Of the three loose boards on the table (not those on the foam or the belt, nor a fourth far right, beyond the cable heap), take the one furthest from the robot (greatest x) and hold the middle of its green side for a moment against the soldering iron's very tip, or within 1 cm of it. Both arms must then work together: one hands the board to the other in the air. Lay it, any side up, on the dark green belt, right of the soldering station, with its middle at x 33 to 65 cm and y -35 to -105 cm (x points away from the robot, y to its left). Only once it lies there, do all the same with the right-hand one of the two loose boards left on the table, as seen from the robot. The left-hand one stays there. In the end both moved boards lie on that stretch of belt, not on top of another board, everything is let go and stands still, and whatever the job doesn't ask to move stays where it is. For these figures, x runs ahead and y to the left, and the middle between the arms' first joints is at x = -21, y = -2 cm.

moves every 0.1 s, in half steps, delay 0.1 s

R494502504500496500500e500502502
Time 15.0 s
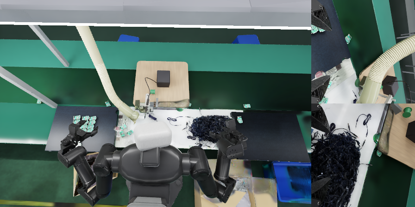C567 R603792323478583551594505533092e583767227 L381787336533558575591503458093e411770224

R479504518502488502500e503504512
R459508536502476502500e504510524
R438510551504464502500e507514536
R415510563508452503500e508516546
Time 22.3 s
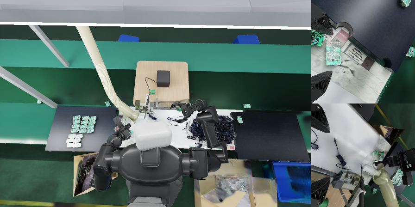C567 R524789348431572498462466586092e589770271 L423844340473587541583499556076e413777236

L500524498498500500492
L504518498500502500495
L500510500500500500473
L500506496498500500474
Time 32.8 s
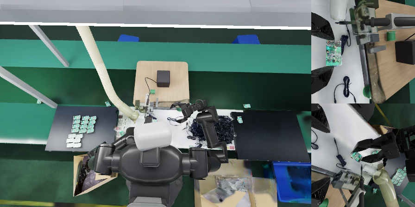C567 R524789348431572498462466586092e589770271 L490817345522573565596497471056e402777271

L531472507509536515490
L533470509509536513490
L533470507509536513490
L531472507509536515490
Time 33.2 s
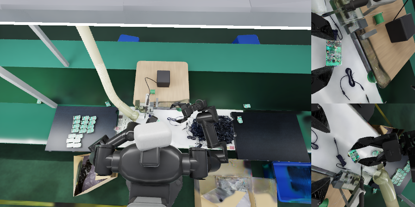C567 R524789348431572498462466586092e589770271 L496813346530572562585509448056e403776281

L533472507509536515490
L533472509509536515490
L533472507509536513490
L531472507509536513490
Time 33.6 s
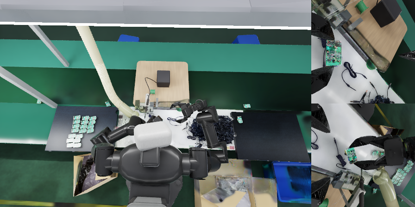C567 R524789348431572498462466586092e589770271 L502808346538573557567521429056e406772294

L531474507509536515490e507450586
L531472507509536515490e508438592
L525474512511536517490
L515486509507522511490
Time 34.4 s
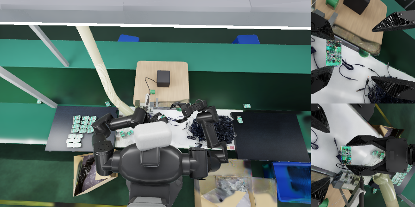C567 R524789348431572498462466586092e589770271 L510801347546574549538534414056e409760313

hold
R476524500498502502500e488508497
R430568498e465522493
R415582489e459526491
R449548484e477514494
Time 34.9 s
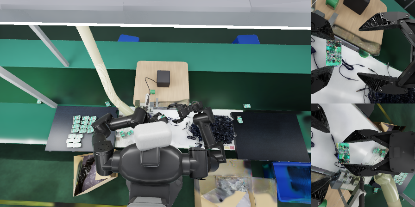C567 R516797349431572500463465586092e586772271 L510801347546574549538534414056e409760313

R485514493
hold
hold
hold
R500502500500500498460
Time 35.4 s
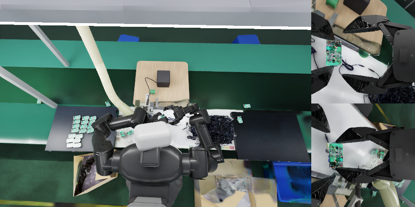C567 R512800348430572498463466586092e584774270 L510801347546574550538534414056e409760313

R502502500500500498460
R500500500502498500460
R500498500502498500474
R502500500500500500488
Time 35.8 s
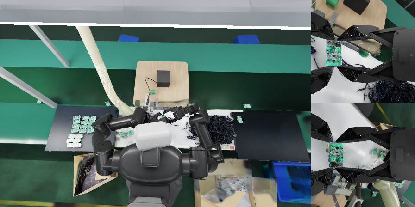C567 R512801348431572498462466586056e584774270 L510801347546574549538534414056e409760313

R502500500500500500489
R502500500500500500489
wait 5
L500498500500500500516
L498498500500500500516
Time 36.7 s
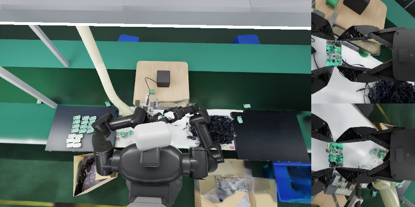C567 R512801348430572498462465586055e584774270 L510801347546574549538534414057e409760314

L494490495500500500519e485474517
L491482487498500500511e480464524
L480466478500500500506
L473454468
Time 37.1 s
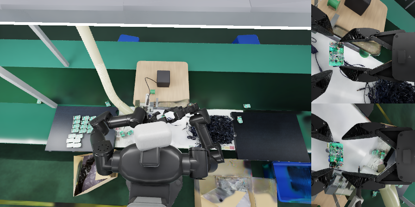C567 R512801348431572498462465586055e584774270 L508799346545574549538534414074e406756316

L473454470
L478458478e472454520
L489476487e479460518
L494492497
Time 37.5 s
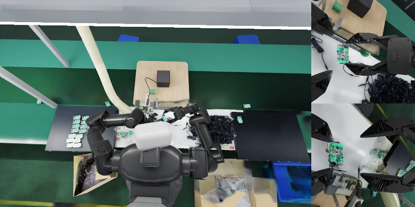C567 R512801348431572498462466586055e584774270 L504791341546574549539533414075e402751318

L500500496
L500500496
L500500496
L502500496
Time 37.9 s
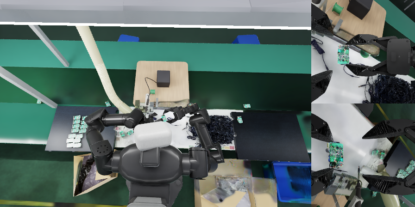C567 R512801348431572498462466586055e584774270 L503790341545574550538534414075e401749319

L502500496
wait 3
R503500514500506502490e498500502
R518498551499520506490e497500508
R544498601499540512490e495500514
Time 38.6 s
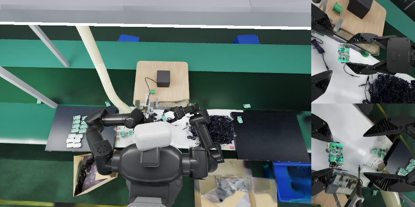C567 R513801351429571502468465588055e583774271 L503790340546574549538534414075e401749319

R577496650499558518490e492500523
R617500679500574522490e490500529
R660506693500588524490e489498531
R702518688496596526490e487498533
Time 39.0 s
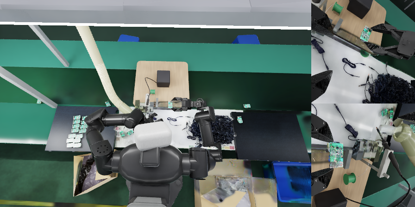C567 R535802386430560539520464591055e581774275 L503790340546574549538534414075e401749319

R734536663494602529490e487496535
R755558627492604527490e487496535
R757584577488600525490e485496533
R737604531484594525490e485494533
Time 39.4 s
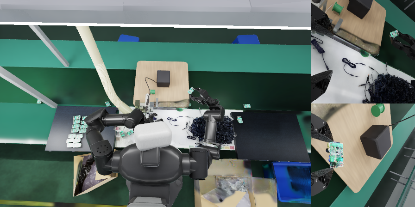C567 R578812411458553574576476561055e579773281 L503790340546574549538534414075e401749319

R702620491480584526490e487494531
R658622465478572522490e488494529
R613610455479558518490e490494523
R571584458485542513490e493496517
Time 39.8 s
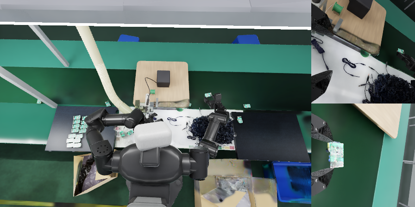C567 R617836408495561579599494511055e576773286 L503790340546574549538534414075e401749319

R538550473491524509490e495498510
R513516491496508504490e499498506
R504496502
R502494504
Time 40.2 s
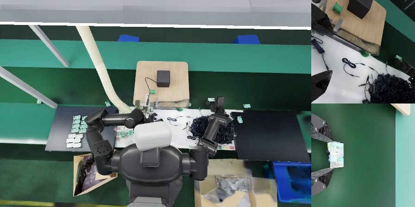C567 R623846403503566575600500496055e575772288 L503790340546574549538534414075e401749319

R502494504
R502494504
R502496502
R502496502
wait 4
R500510500
R500522500
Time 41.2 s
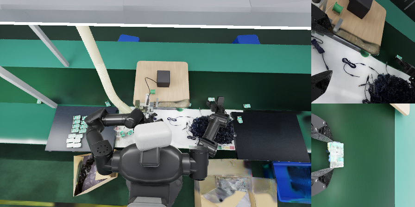C567 R624846403503566575600500497055e576772288 L503790340546574549538534414075e401749319

R500520498500502500514
R500510498500502500513
R498502500500500500511
R498502498500500502505
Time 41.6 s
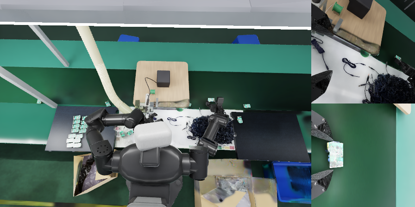C567 R624848403503565576600499496065e576771289 L503790340546574549538534414075e401749319

R498504498
R500504498
hold
hold
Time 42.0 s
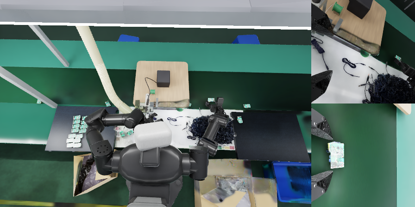C567 R624848403503565576600500496068e576772289 L503790340546574549538534414075e401749319

R500490498500500500508
R500480494500500500508
R498444478500500500506
R497418462
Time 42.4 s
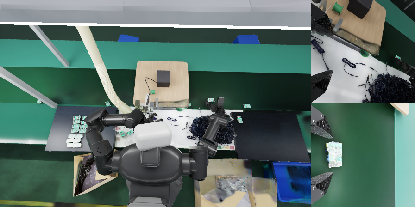C567 R624845402503566575600501496074e576772287 L503790340546574549538534414075e401749319

R500438478e504516453
R499480492e510504477
R497508492
R500504496
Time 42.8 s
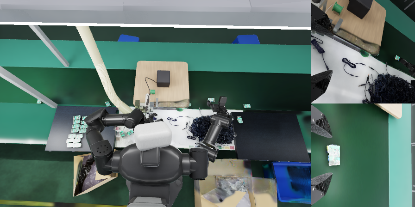C567 R623836398503565576600500496075e576775280 L503790340546574549538534414075e401749319

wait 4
L502502502e500504498
L506506503498492494500e501514490
L513512509493482487500e500530478
L515520511488472481500e501544464
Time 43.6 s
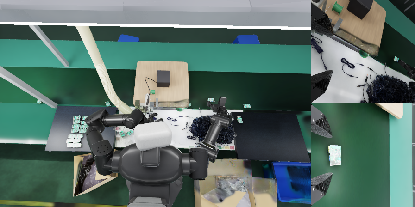C567 R624836398503566575600500496075e576775280 L505790341546573551545531416075e402752316

L513528517486464479500e502554452
L510538519484458475500e503562440
L500546522484452473500e502566424
L484558519482446475500e501568412
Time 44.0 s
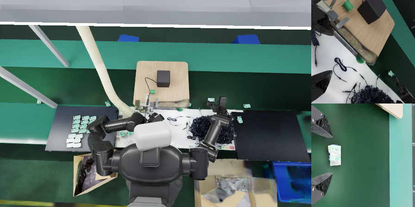C567 R624836398503566575600500496075e576775280 L507796346543569558571513431075e402763305

L467568517480438476500e502564400
L447580510480434478500e501558390
L426590500481434484500e500550380
L409598487481434488500e502538373
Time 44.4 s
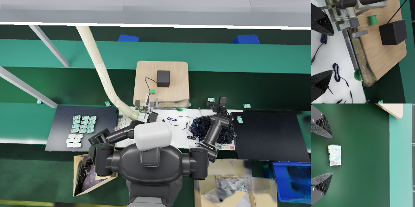C567 R624836398503566575600500496075e576775280 L499807350528570566593496464075e402773288

L393600473483432491500e501526369
L380600454484434497500e499514370
L374596436486440501500e500502374
L371584424488446505500e498490380
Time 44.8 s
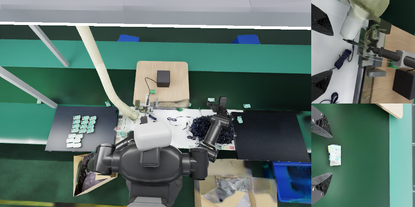C567 R624836398503566575600500496075e576775280 L478825346501575566599489511075e402777263

L377574416489450509500e497482392
L387558415493456511500e500478406
L403544420495466510500e499476418
L420534426495474510500e498476432
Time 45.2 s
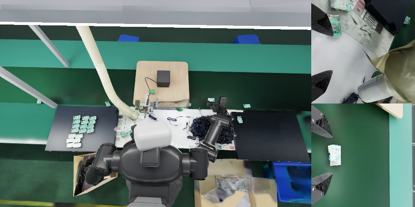C567 R624836398503566575600500496075e576775280 L452838329473577558589496546075e402774242

L439522445497480508500e500480452
L463514465496488504500e500488472
L483506483e499494488
L494502495
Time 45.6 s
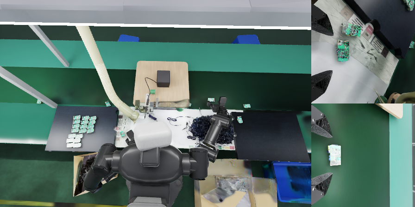C567 R624836398503566575600500496075e576775280 L444841322466577554584500554075e402771235

hold
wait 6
L493506509500498500496
L487512517
L484516525502496500500
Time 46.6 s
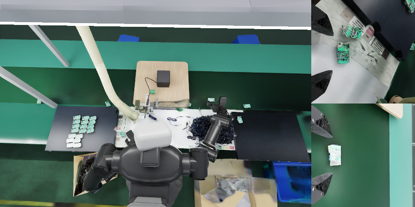C567 R624836398503566575600500496075e576775280 L443842322465577553584500555074e402771234

L484514525e527508488
L490512521500496500500e533506481
L489518509498496500495
L493520509500500500495
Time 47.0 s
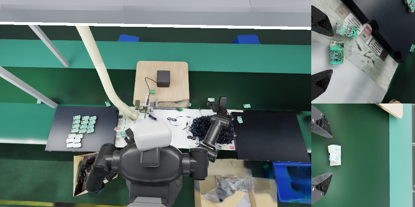C567 R624836398503566575600500496075e576775280 L440845327464577553582500557072e406773233

L497516506
L499508506e519502488
L500506506e523502486
L498506500500498500476
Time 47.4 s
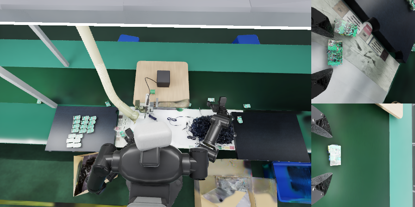C567 R624836398503566575600500496075e576775280 L439847328464576553582500557068e407773232

L498504500500500500476
L502502500500500500481
L502500500500500500489
L502502500500500500489
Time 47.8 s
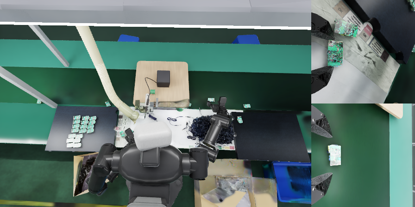C567 R624836398503566575600500496075e576775280 L439848328463576553582500557056e409773231

L502502500500502500489
L502494500
L502484500
L516460503504510498490
L533442505510518497490
L526460504508514497490e493488483
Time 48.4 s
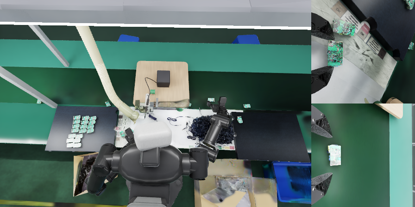C567 R624836398503566575600500496075e576775280 L442841329467575558585497552056e407772231

L512488499e507496485
hold
hold
hold
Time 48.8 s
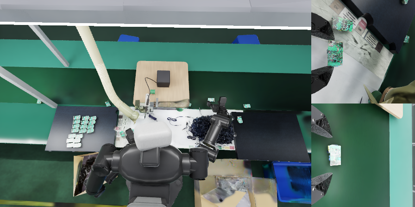C567 R624836398503566575600500496075e576775280 L444839328469575559587496550056e407771230

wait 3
L515498509502502498490e505508510
L553498532504506496490e511524537
L597494558509514493490e520540571
L625484576513520493490e526546596
L627478576514522497490e527542604
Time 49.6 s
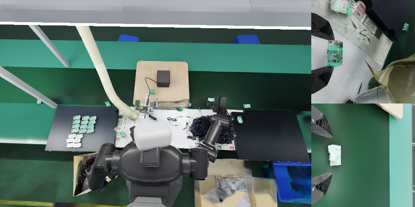C567 R624836398503566575600500496075e576775280 L459838337477572565590491542056e409776240

L608476565512520499490e524530596
L572482542508514499490e515516565
L532492519504508500490e506506530
L508498505
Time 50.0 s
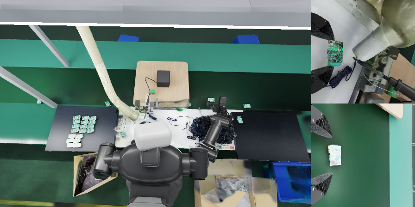C567 R624836398503566575600500496075e576775280 L473835346484569571594488533056e413781253

hold
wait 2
L497488514499496490490
L496474526496490478490
L491466537496488474490
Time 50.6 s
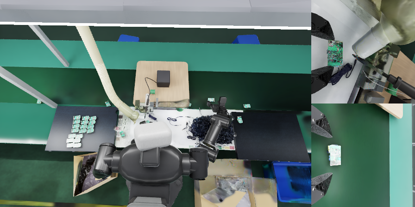C567 R624836398503566575600500496075e576775280 L475834347487571570593484534056e413781254

L493468535498488474490
L492476525498488478490e507500487
L493484515499490482490e511500483
L496496504497494490490
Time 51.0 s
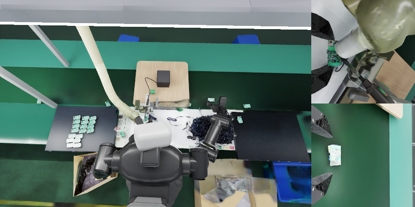C567 R624836398503566575600500496075e576775280 L474829353494574567586470541056e412781254

L496498502
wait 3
L500498500
L500496498
L500496496
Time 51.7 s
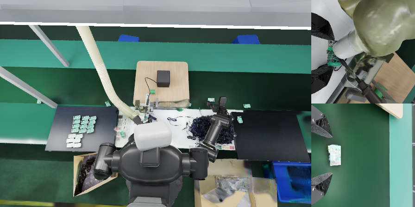C567 R624836398503566575600500496075e576775280 L473828353495574567585468543056e413781252

L500496496
L500498494
L500496496
L500496494
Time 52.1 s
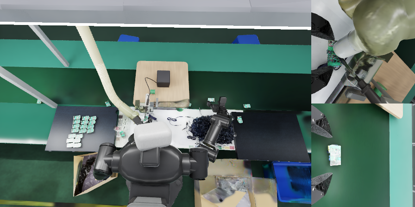C567 R624836398503566575600500496075e576775280 L474827353495574567584468543056e413781252

L500496494
L500500500
L500500500
hold
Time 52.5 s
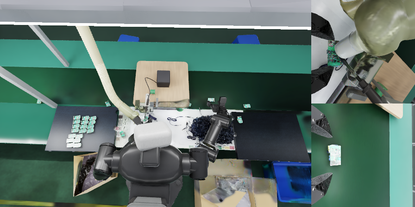C567 R624836398503566575600500496075e576775280 L474827352495575566584468543056e413781252

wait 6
L505506492500508502490
L509512483502514506490
L514512477503522512490
L520506472503526514490
L516500481503522510490
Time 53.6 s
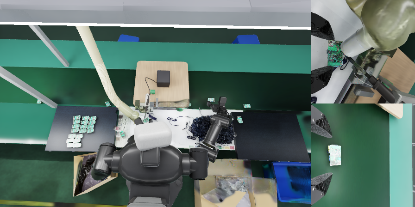C567 R624836398503566575600500496075e576775280 L476828349498573568590472532056e409780252

L521490482505526510490
L526480478505532514490
L531476485507536515490e478494520
L530474500507536515490e482496530
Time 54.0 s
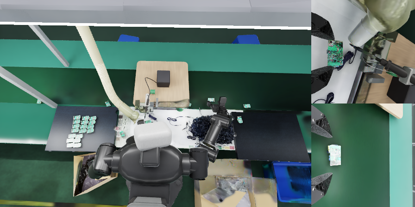C567 R624836398503566575600500496075e576775280 L480826345506571570597479513056e404778254

L527474506507534515490
L529470510507534515490
L531472506507536515490
L529472508509536515490
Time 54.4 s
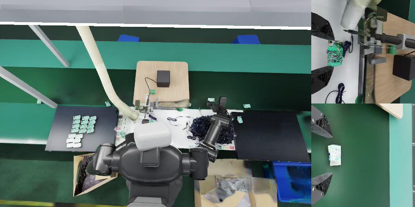C567 R624836398503566575600500496075e576775280 L486822345516569570599490487056e401777262

L527472506507534515490
L529472506507534515490
L529470510509534515490
L529472508507536515490
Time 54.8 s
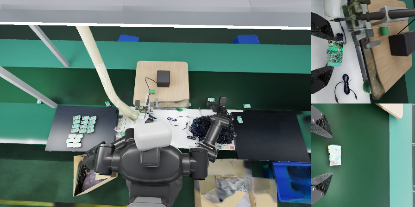C567 R624836398503566575600500496075e576775280 L493816346527568568592503460056e399775273

L529472508507536515490
L529470510509534515490
L529472508509534515490
L531470506507534513490
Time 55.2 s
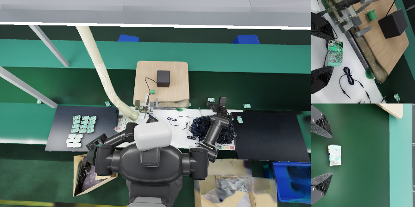C567 R624836398503566575600500496075e576775280 L498812346535568564580514442056e399773284

L531470507507534515490
L531470507509536515490
L531470507509536515490
L529472508507534515490
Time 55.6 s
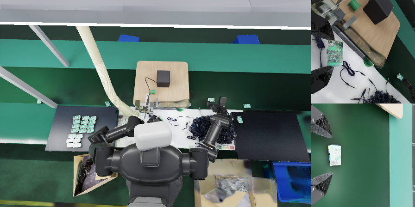C567 R624836398503566575600500496075e576775280 L504807346543570557561525424056e402769296

L533470507507534515490
L531472507509534515490e511438587
L519482506507520507490e499450562
L499494510504506504490
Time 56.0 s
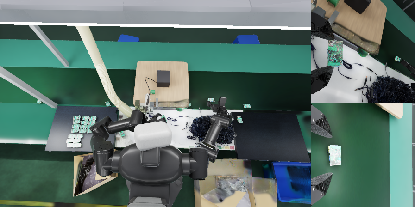C567 R624836398503566575600500496075e576775280 L510801347549571550539534414056e406762309

L496502500
hold
hold
R491476515506492496500e506498498
R466414549517472489500e522492496
